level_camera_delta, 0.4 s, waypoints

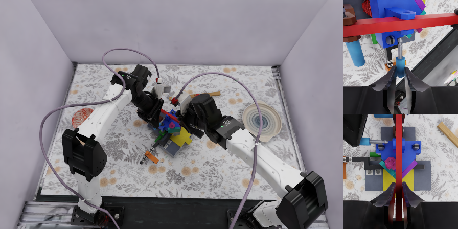R 37 724 339, -58 65 48, 62 -2 78, 10. L -66 743 338, 51 85 -10, 69 -48 -54, 12. Camera 909, 0 89 46, 100 0 0

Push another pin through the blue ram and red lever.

R500500500500500500490 L505496500500500498488
